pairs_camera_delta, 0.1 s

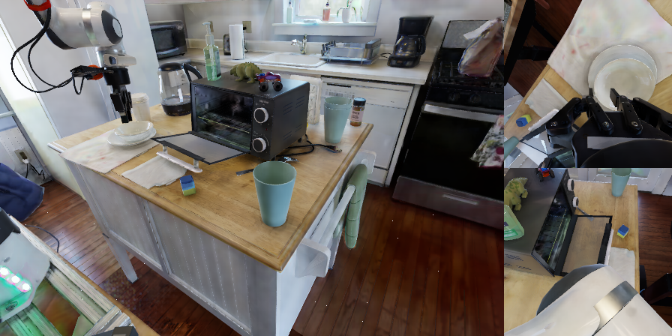R -442 -173 884, 7 94 33, -17 -31 93, 40. Camera 413, -4 -84 -54

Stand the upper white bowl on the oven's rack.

position x=+2 y=+1 z=-2 rotation rx=+0.1 ry=+0.1 rz=-0.1 grip=-1
